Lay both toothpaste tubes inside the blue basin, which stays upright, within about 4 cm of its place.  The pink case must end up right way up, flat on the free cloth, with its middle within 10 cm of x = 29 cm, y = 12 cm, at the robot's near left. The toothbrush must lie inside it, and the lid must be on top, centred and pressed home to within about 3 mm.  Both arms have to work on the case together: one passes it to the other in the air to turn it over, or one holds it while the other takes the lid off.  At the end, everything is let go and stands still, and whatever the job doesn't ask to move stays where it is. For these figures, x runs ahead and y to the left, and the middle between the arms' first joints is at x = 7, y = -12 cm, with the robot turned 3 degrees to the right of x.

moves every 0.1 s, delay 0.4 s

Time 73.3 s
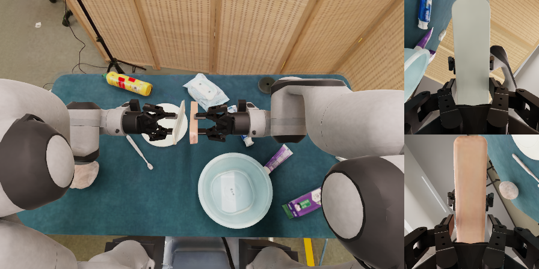C568 R491660323400501499501587450048e561562255 L478660322600496495499414551048e429564263

R502501503
R501500502
hold
hold
hold
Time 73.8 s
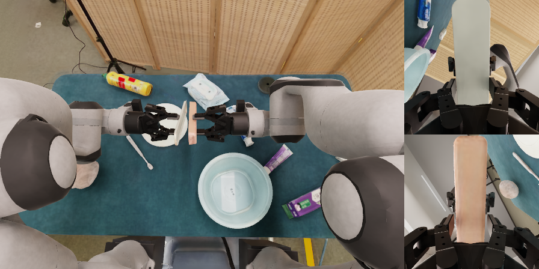C568 R491660323400501499501587450048e561562255 L479660322600496494500413550048e430564263

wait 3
L501498500
L501498500
L501498500
L501498500
L501498499
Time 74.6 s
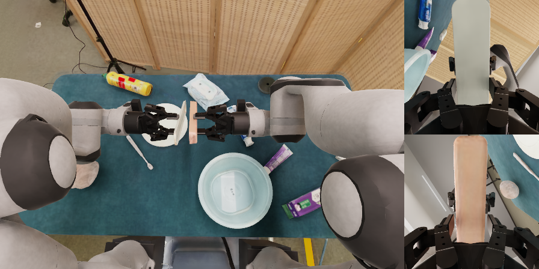C568 R491660323400501499501587450048e561562255 L478660323600497495500413550048e430564263

L501498499
hold
hold
hold
hold
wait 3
